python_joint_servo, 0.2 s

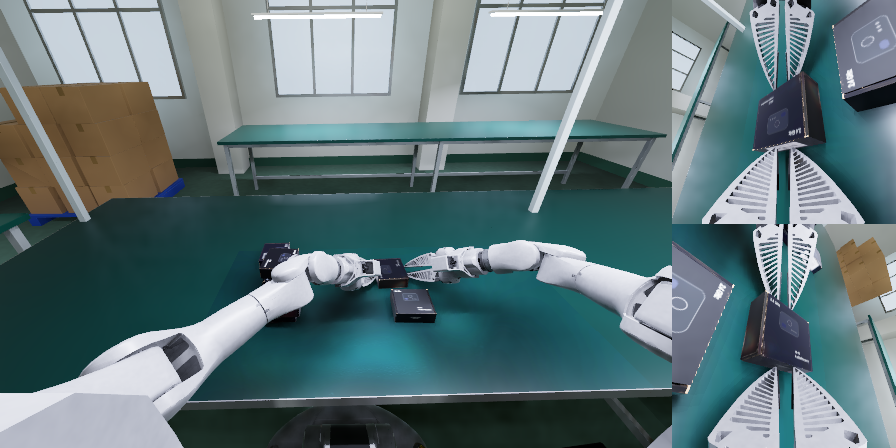R joints -40 -42 -52 -41 -13 41 28, 451 -213 27, 56 59 -58, 69 5 72, 17. L joints 53 17 48 -77 33 16 -31, 441 -88 24, 63 -51 -58, -70 -5 -72, 14. Base. Camera -239 24 599, 87 0 -50, -1 -100 -1
right.servo_j([-0.699, -0.728, -0.913, -0.709, -0.234, 0.716, 0.497])
right.gripper.move(0.017)
left.servo_j([0.930, 0.290, 0.843, -1.349, 0.570, 0.277, -0.537])
left.gripper.move(0.014)
base.move(0.000, 0.000, 0.000)

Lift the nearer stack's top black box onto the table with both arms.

right.servo_j([-0.698, -0.725, -0.921, -0.702, -0.229, 0.720, 0.493])
right.gripper.move(0.018)
left.servo_j([0.928, 0.288, 0.845, -1.346, 0.569, 0.270, -0.534])
